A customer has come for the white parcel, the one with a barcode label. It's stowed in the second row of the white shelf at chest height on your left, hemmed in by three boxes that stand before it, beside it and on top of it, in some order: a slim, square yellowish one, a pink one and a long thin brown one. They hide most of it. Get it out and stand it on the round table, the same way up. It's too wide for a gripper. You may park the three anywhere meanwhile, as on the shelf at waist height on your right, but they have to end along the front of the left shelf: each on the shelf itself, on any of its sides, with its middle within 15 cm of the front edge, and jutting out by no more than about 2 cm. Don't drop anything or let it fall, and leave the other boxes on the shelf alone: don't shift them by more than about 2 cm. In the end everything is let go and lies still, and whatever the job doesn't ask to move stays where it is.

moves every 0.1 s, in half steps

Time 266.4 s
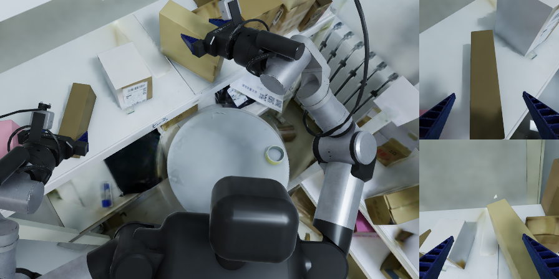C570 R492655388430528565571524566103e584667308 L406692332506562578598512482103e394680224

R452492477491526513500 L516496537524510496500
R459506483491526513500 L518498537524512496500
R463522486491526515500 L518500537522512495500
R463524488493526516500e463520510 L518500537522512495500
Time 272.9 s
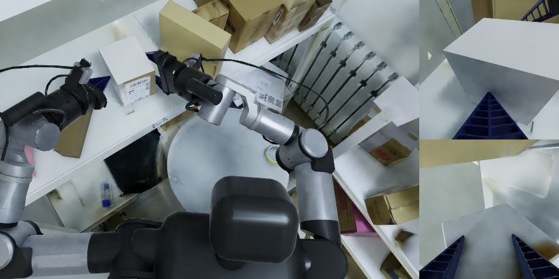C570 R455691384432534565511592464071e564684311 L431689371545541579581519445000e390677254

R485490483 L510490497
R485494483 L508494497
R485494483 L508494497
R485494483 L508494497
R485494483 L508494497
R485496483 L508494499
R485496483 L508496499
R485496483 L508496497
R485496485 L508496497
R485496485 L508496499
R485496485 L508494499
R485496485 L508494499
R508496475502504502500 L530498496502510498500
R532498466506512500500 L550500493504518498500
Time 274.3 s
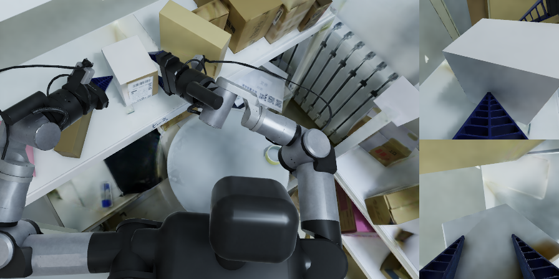C570 R459690383435533568510593464071e566685311 L434689371548540578579519441000e390677254

R541500455506514500500 L559502490506520498500
R543500455506514500500 L561502490506522498500
R543498455506514500500 L563502488508524495500
R543498455506516500500 L563502490508522497500
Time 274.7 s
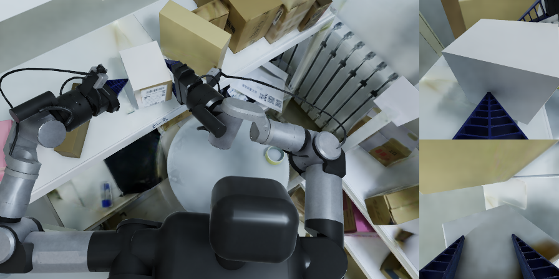C570 R472691377447531579506594467071e574688310 L445690369560536571569521431000e390678257

R545500453506516500500e516530495 L567502490506524498500
R547502455508516499500e514534493 L571502487506526498500
R541500455506514502500 L565502490506524498500
R539500455504512502500 L563500488504520500500e504522530
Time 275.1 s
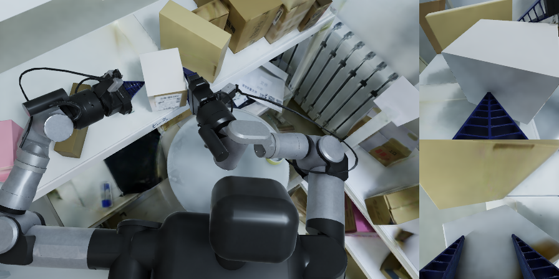C570 R485691371461528588502596470071e578693309 L457691367571533562558523422000e391679261

R541502457502510502500 L567500486502518500500e506528532
R546502461500508500500 L575496479500518498500
R546502463498504500500 L575498475498514498500
R546500463494500502500e529516490 L574496473494510500500
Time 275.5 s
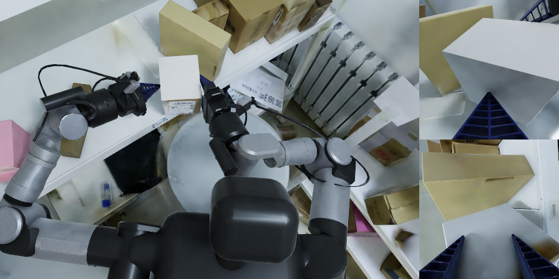C570 R498692366469529591500595470071e584694308 L470692365576534555551522417000e392679266

R546500463490498503500e533516488 L574496471492508501500e507478522
R546498465488496503500 L574494469490506501500e507470520
R548496467486494503500 L576494469488504499500
R546498467484492505500 L574494467486500501500
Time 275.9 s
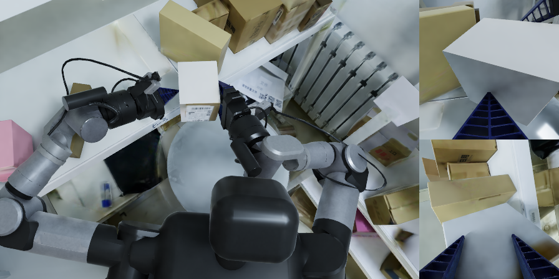C570 R511693360469538587499592460071e594695304 L483693360576540551551513415000e394672270

R544498467484490505500 L572496465484498501500
R544508471486488503500 L572504465486498501500
R542518475486488505500 L570514467488500501500
R535538480488490505500 L564530470490500501500
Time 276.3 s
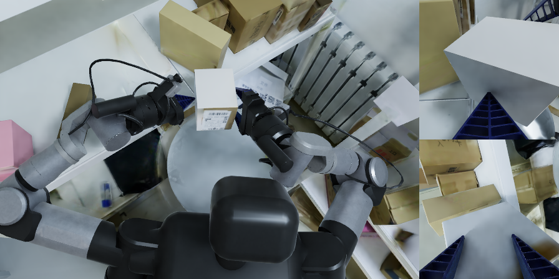C570 R523696356464547581500587450071e607697297 L495696356573547550555504416000e396669276

R527546482492490503500 L554540474494498498500
R517558483494488502500 L544554475496498498500
R509562487496488502500 L539556479498498498500
R503566492498490502500 L531560482500500498500
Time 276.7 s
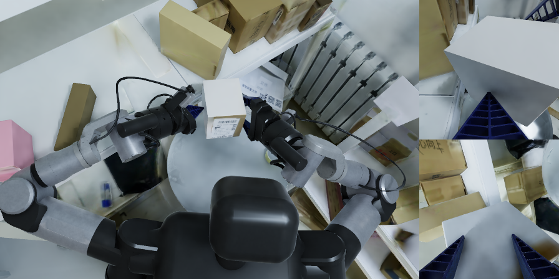C570 R528708356460549578502585447071e615704287 L500708354570549553559503419000e397674280

R500568494500490502500 L527562484502500496500
R495570492500490502500 L523566484500498496500
R491570493500490502500 L519566487502500496500
R488572495500490500500 L517566489504500496500
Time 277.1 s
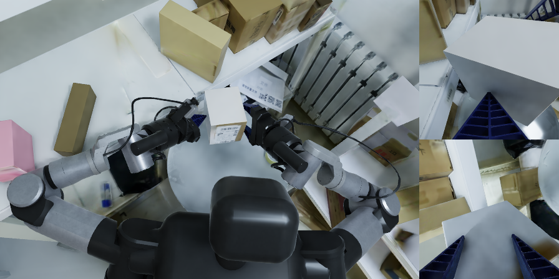C570 R530722357457548576505586449071e619713278 L502722353568547556562504422000e398683282

R488570495502492500500e493550460 L515564489502498496500e504576498
R486568495502492502500e489552461 L513562487502498496500
R484566495502492504500 L511558491504498494500
R484570493502492504500 L511562491504500494500
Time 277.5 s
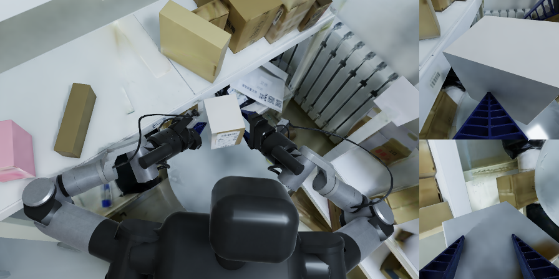C570 R530736358455546577508588453071e618721270 L502736353567545560564506424000e399698280

R483572491500492502500 L511566489504498494500
R483570491500492502500 L511564491504498496500
R485568489502492502500 L513562489504498496500
R485568487502494502500 L513562489504500494500
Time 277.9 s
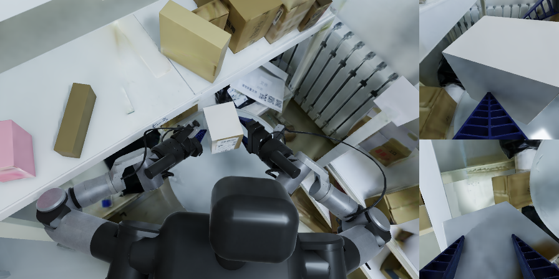C570 R530750358453544576511589455071e617726263 L503751352565542563567508426000e401712274

R485568487500494502500e482534467 L513562487502500494500
R485568485500494504500 L513560487504500496500
R487568483500496504500 L515560485504500496500
R489568481 L515560485
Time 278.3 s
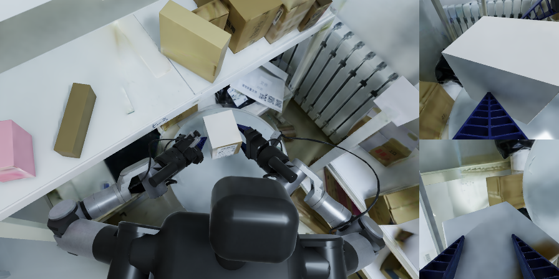C570 R530764357452543576513589457071e614731257 L503765351565541565568509427000e406723267

R488566477500496504500 L517560483502500494500
R490566475 L517560481504500494500e531550460
R490568473 L517560479
R492564470500498502500 L519556477
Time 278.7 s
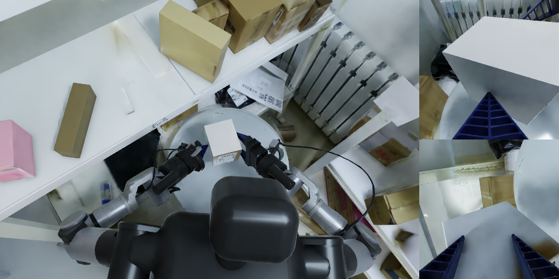C570 R532778354451542576513590458071e612735252 L504779348565539565568509427000e411731260

R494564466 L522556472502504496500
R496564464 L522554470
R496562464498500504500 L522554472
R494562466e472522466 L522554474500504496500
